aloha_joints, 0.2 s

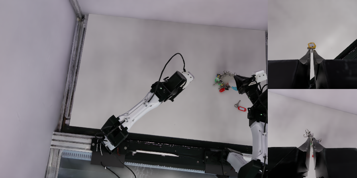R joints -12 72 49 6 -37 -7, 394 -291 241, 87 43 -23, 43 -90 -4, 1. L joints -43 101 92 -50 5 -1, 296 8 181, 31 -43 -85, -71 -70 10, 3. Camera 11 173 1369, 23 3 -97, 11 -99 0
[-0.756, 1.769, 1.610, -0.873, 0.094, -0.019, 0.04, -0.209, 1.259, 0.862, 0.099, -0.637, -0.128, 0.02]

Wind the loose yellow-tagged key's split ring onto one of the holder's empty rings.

[-0.799, 1.643, 1.508, -0.936, -0.041, -0.163, 0.00, -0.151, 1.185, 0.882, 0.042, -0.667, -0.131, 0.00]
